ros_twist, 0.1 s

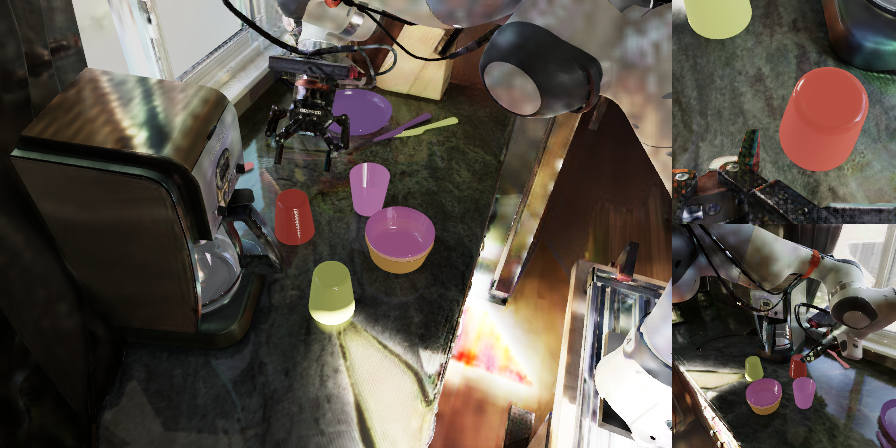R 630 -81 116, -12 68 -73, 99 17 0, 88. Camera 279 547 684, 29 -65 -70, -91 -41 0

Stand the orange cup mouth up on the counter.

twist: {linear: {x: 0.002, y: 0.064, z: -0.077}, angular: {x: 0.00, y: 0.00, z: 0.00}}
gripper: {position: 0.088}
